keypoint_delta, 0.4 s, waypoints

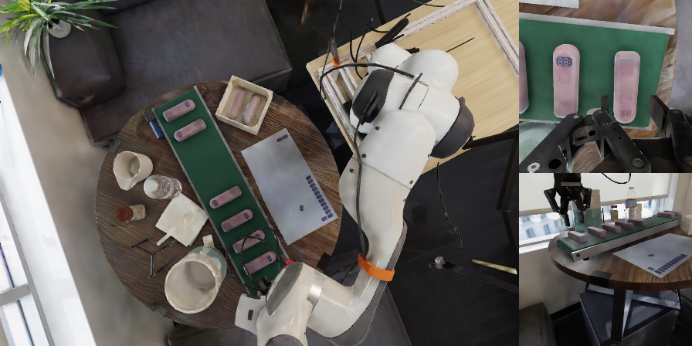R 35 858 -256, -1 100 0, 56 0 -83, 45. Camera 963, 0 100 8, 100 0 0

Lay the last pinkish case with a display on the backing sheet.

R502544498505500499499500505
